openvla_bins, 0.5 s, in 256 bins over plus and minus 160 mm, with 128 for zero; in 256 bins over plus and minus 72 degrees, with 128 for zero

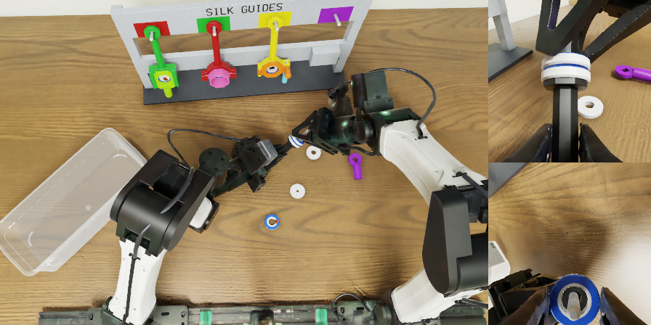R 127 -58 873, -64 3 77, 73 36 59, 33. L 78 -23 901, 85 -41 35, 50 83 -26, 15. Camera 904, 0 -32 -95

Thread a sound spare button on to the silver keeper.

128 128 128 128 128 128 155 128 128 128 128 128 128 0
